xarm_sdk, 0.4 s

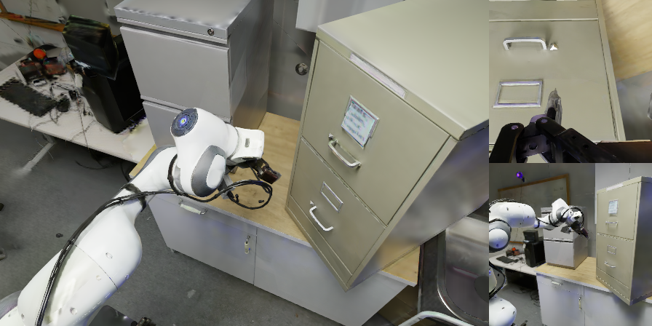R 646 -156 419, 53 -36 -77, 56 83 0, 79. Camera 107 -351 1113, 57 29 -77, 45 -89 0
arm.set_servo_cartesian([645.5, -156.0, 418.7, -179.6, 39.7, 146.2])
arm.set_gripper_position(845)

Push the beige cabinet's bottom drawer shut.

finish()
